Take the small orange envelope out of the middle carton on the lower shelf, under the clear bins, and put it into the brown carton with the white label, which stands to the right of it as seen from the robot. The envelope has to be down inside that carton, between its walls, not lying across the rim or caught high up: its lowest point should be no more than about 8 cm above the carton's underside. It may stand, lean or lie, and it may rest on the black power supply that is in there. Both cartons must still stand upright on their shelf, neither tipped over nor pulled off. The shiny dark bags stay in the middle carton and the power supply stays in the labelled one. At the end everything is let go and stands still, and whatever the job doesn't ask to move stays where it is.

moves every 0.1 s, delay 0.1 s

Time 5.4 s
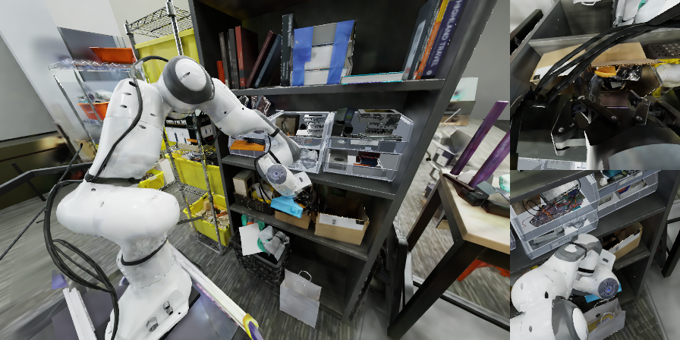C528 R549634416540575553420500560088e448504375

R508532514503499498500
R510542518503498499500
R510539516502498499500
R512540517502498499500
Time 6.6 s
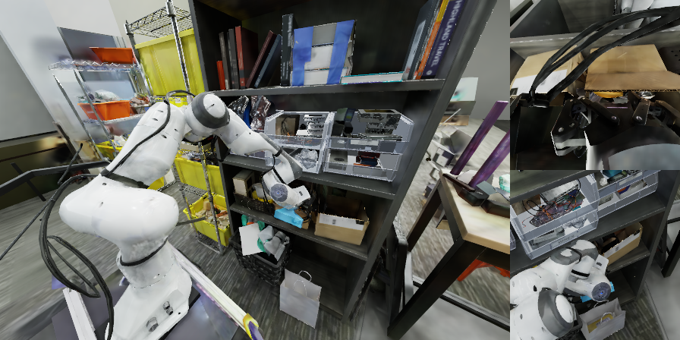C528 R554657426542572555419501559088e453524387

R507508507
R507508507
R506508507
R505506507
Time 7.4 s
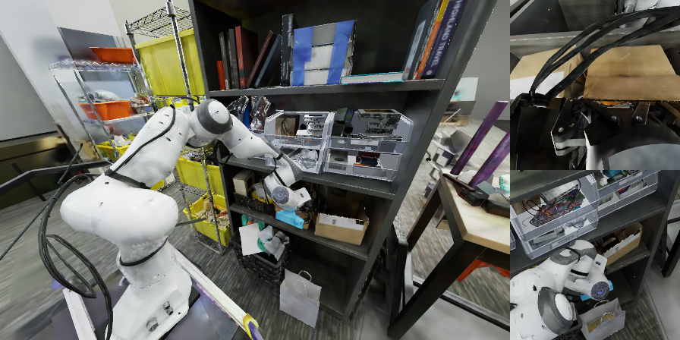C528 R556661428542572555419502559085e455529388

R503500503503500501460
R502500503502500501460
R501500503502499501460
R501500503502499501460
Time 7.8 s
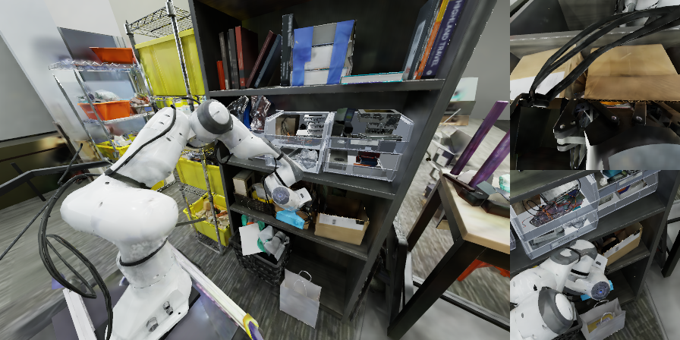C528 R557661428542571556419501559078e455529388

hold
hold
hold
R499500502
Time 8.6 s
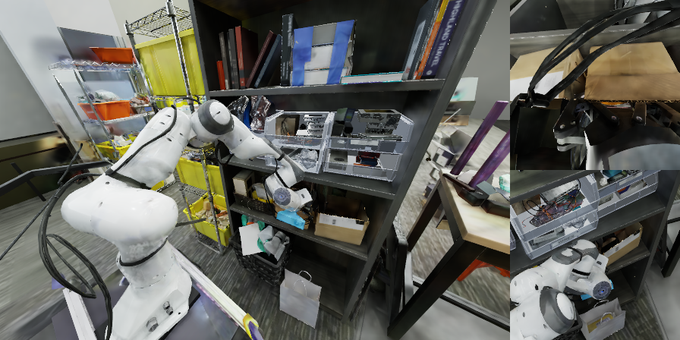C528 R557661429541571557419500558078e456529388

hold
hold
R498495497502500499490
R497490494504500497490
R495480490506501496490
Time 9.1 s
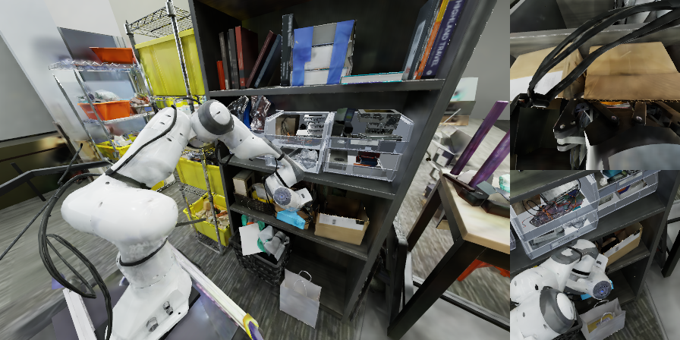C528 R557661429541570558418499558078e456529388

R494470484507501494490
R491457481507501493490
R489447479507501492490
R485441477507501493490
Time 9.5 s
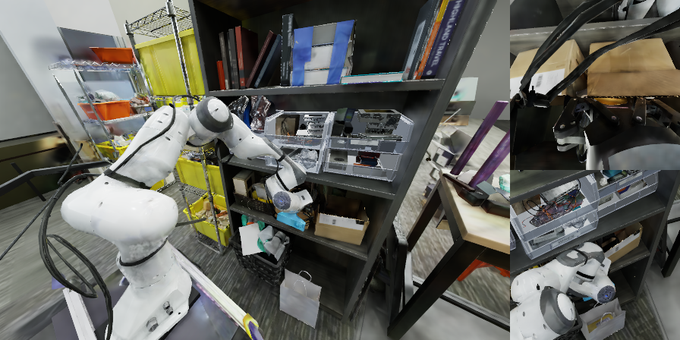C528 R557653426544564563418499558078e454523385

R481438475507501493490
R478436470506501494490
R476435467506501494490
R475434462507501494490
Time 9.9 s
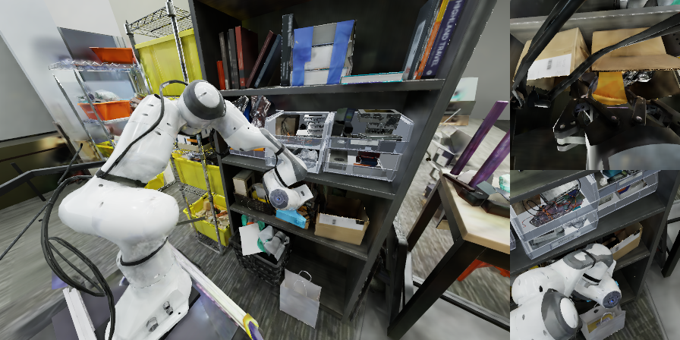C528 R555640421546559566419499558078e451512380

R473433459508501494490
R478435454507500494490
R484437451507500495490
R495449452507500496490
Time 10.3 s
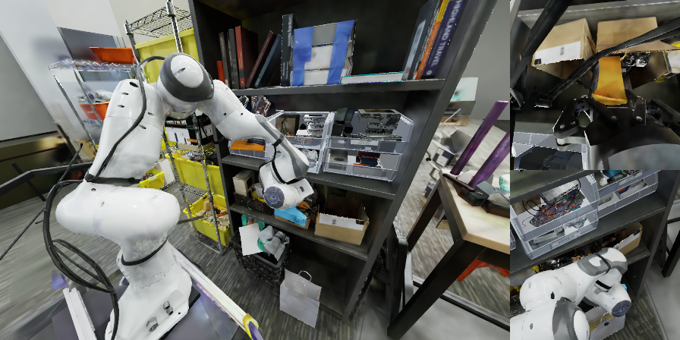C528 R554621409550552569419500559078e449499369

R505460456506500496490
R509472462505500497490
R517484466504499497490
R523491468503499497490
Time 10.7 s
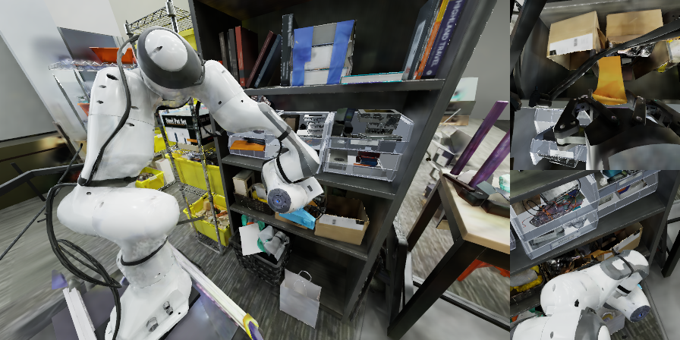C528 R559613399551547572419499558078e451493361

R529496469502499498490
R536500470502500498490
R542503473502500498490
R544507475
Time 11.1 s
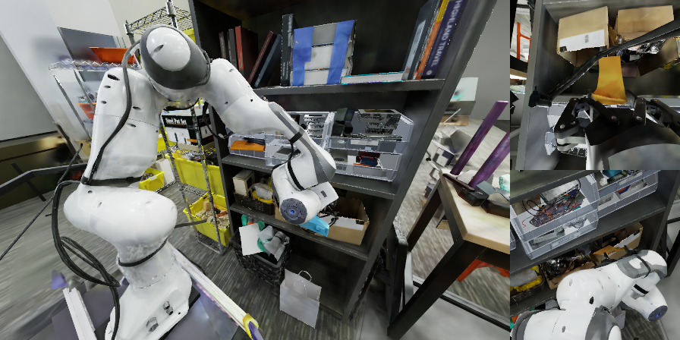C528 R570611390552543574419500558078e457496360

R532509483
R532510486501500499490
R531509488
R532507488502500498490
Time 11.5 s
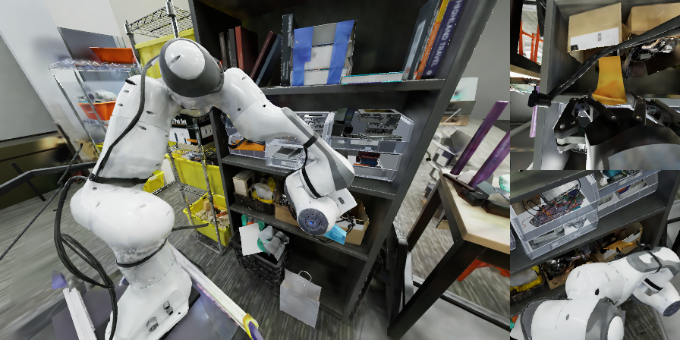C528 R579612385553541574418500558078e464501362

R531506487
R525505489
R521504492501500499490
R517503494
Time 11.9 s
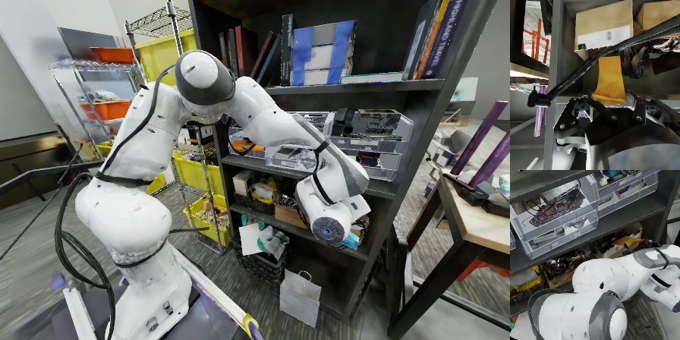C528 R585613382553540575419500558078e468505362

R515502495
R514502495
R513501495501500499490
R512501495
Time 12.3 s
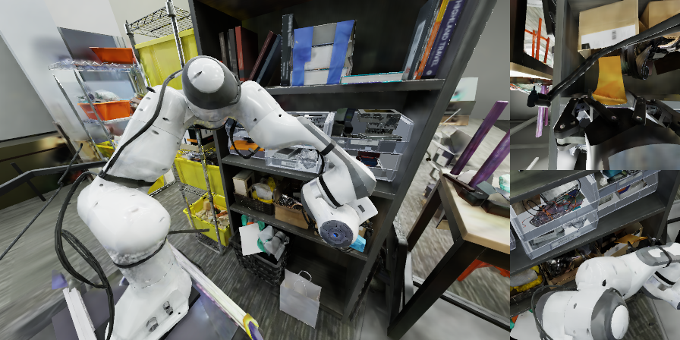C528 R589614381553539575418500558078e471508362

R511501495
R509500495
R507500497
R504499498
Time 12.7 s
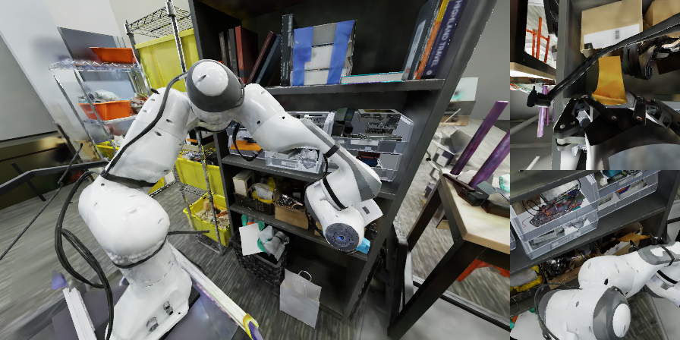C528 R591614380553539575418500558078e472509362

R503499499
R502499499
R502499498
R502499498
R501499498
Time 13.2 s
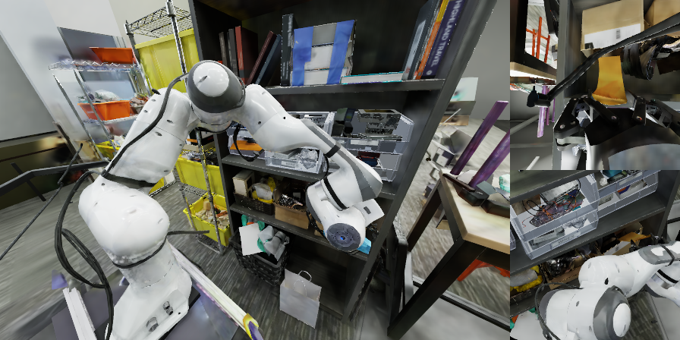C528 R592614380553539575418500558078e473510362

hold
hold
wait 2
R510502505501497498490
R521504510501493497490
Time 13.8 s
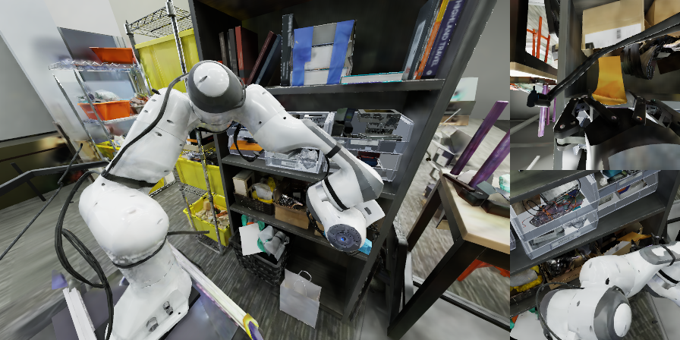C528 R593613381553538576418500557078e475512362

R532509516500491496490
R539516519498489496490
R533517518498491497490
R529524523496493498490
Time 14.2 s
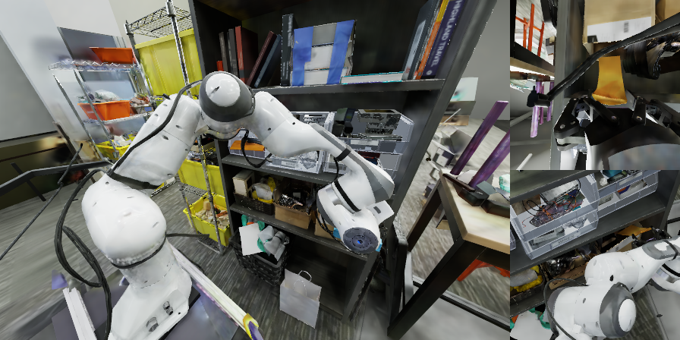C528 R602616385547535581413504549078e480519362

R526528527495496499490
R522525526495498499490
R521530526494500499490
R521533526493502499490
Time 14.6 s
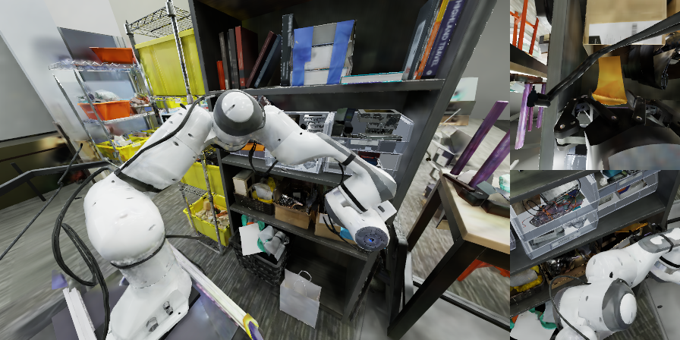C528 R606623392544538581411506545078e484526363

R519529520494503499490
R518534519493503499490
R517537517492502499490
R515530513494502499490
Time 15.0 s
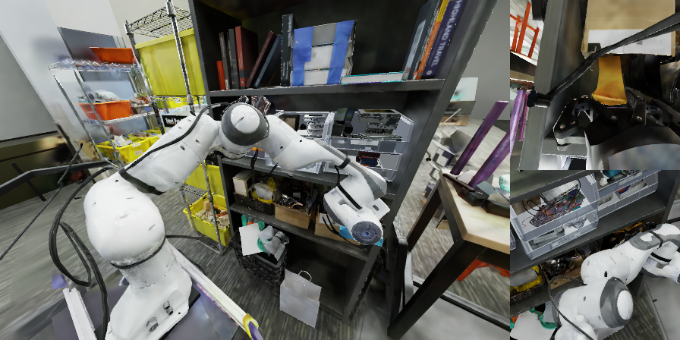C528 R608633398544543579411509545078e485534365

R515531512494502499490
R515529511494503499490
R514524509495503499490
R513522509495503499490
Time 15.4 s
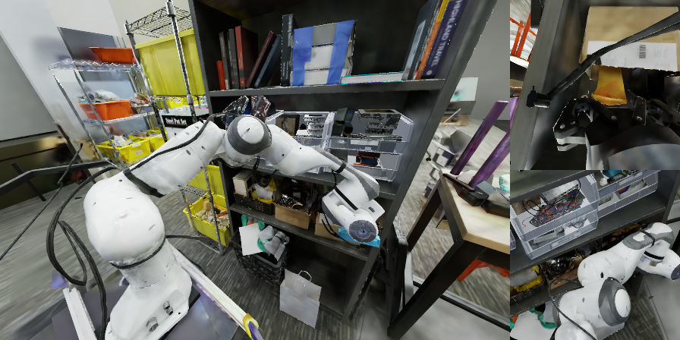C528 R610643401544549576411512544078e486542367

R512519508496503499490
R512516507496503499490
R512513506497502499490
R511509504497502499490
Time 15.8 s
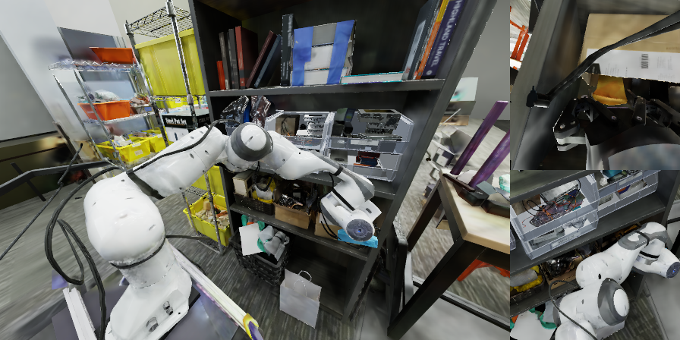C528 R611648403543551574411513543078e487546367

R510507504498502499490
R510507503498503499490
R509507504497503499490
R509508504497503499490
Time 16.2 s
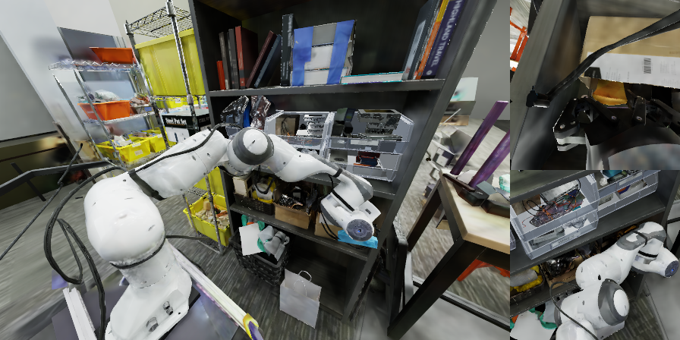C528 R612651404543553573411513543078e488549367

R508507504498502499490
R507504503
R507501502
R507499501499503499490
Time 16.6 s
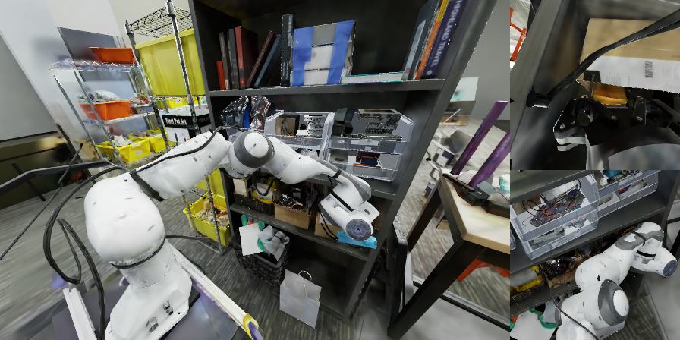C528 R612652404543553573411514543078e488550367

R507498501499503499490
R506498502499503499490
R505498502
R503499501
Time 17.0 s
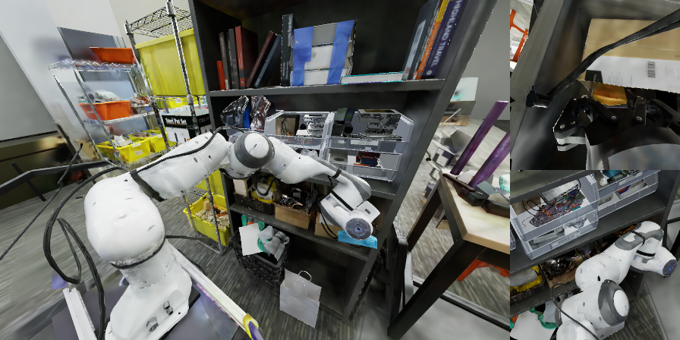C528 R614652404545553572412515545078e488551367

hold
hold
hold
hold
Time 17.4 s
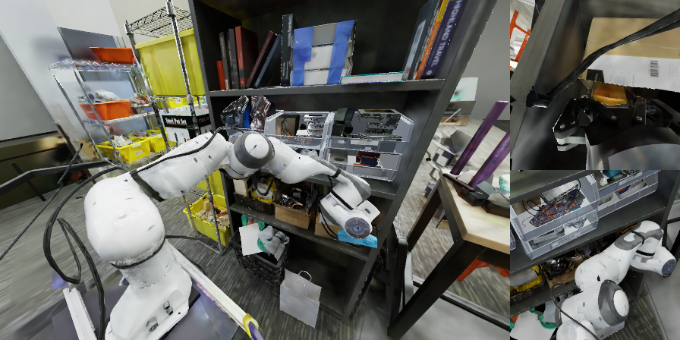C528 R614652404546553571412515545078e488551367

hold
hold
R499499501499499499514
R499499500499499499510
R499499499500499500510
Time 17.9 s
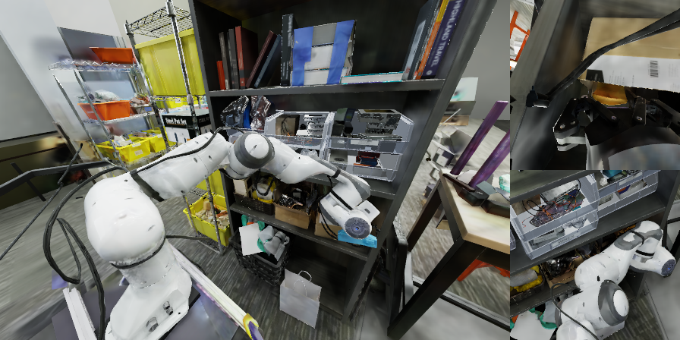C528 R614652405545553571412515545085e488551367

R499498498500500500505
R496493493
R493488488
R487479479
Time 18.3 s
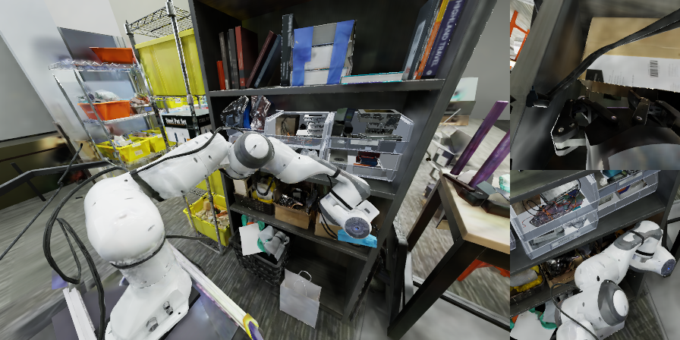C528 R614652403546554571412515546088e487549368

R481470473
R472461466
R464456461
R456453454
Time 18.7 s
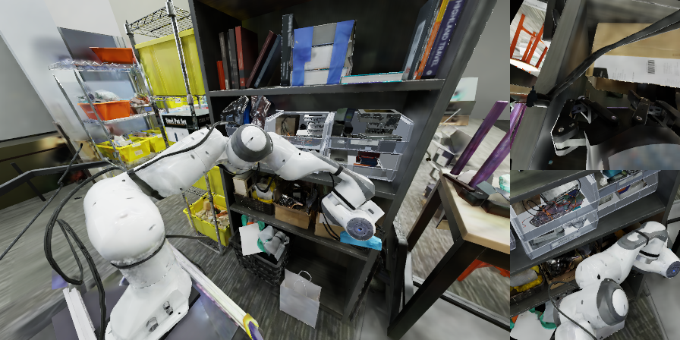C528 R612644394548554570413516547088e486541367

R450452450501497501500
R450457456502497501500
R451462463502497501500
R459473479502497501500
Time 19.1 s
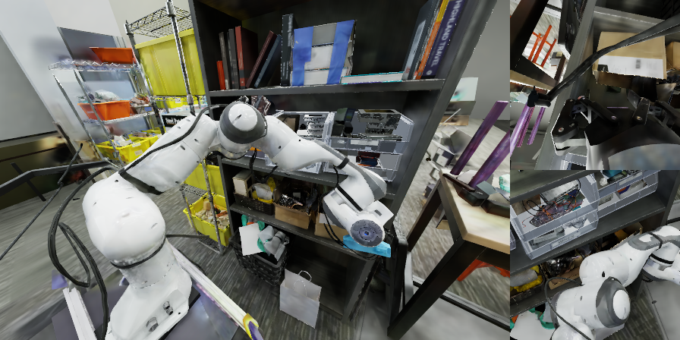C528 R606634381548554569413517547088e483530366

R467483492502497501500
R474490500502497501500
R478494503502496502500
R481496503502496501500
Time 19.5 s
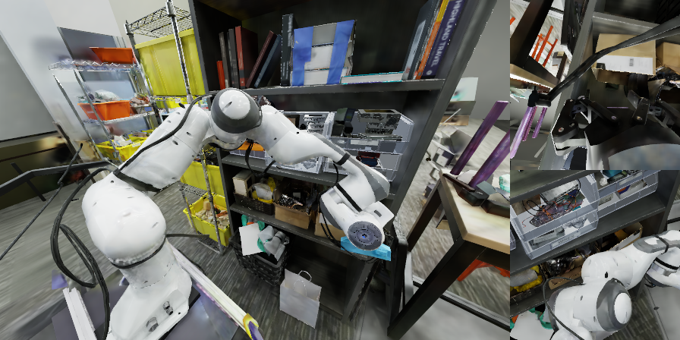C528 R601631378548554569413516547088e481523365

R483495502502497501500
R487494500
R491494500
R495496501
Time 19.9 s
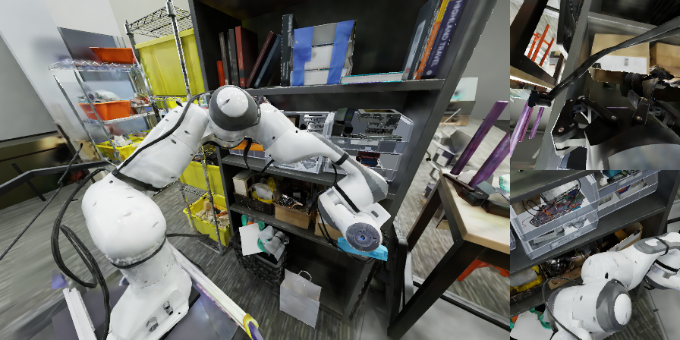C528 R598630379546553571412515545088e480522364

R498498501
hold
R502502501
R502503500
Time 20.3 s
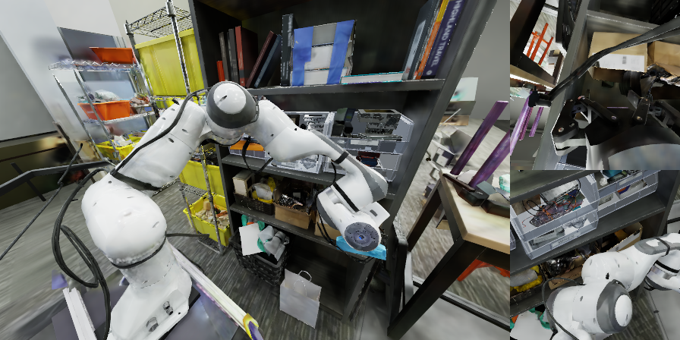C528 R597629379546553571412515545088e480520364

R502503500
R502503500
R502503500
R502503500
R503502500
R503502499
R503502499
R503502499
R503502499
R503502499
R503501500
R503500500
R503500501
R502500500
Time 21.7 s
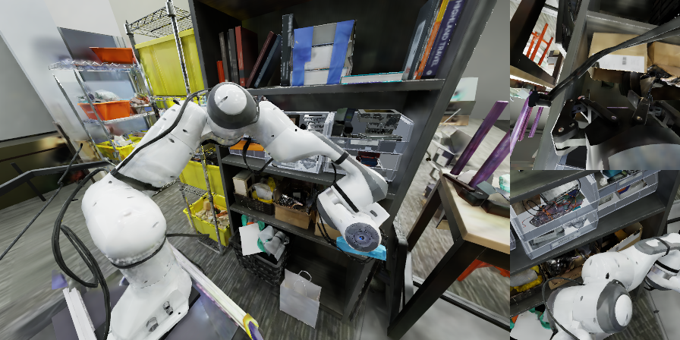C528 R597629379546553571412515545088e480521364

hold
hold
hold
hold
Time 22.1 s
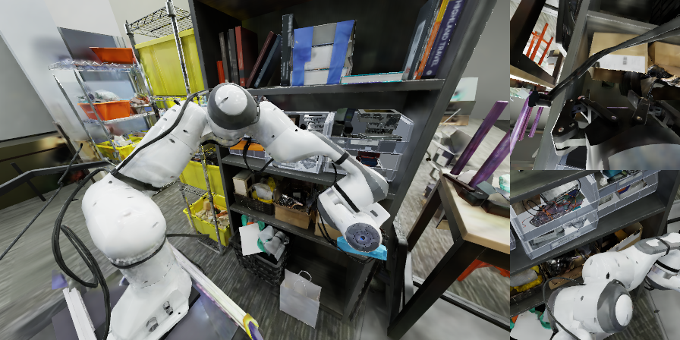C528 R598630379546553571412515545088e480521364

done
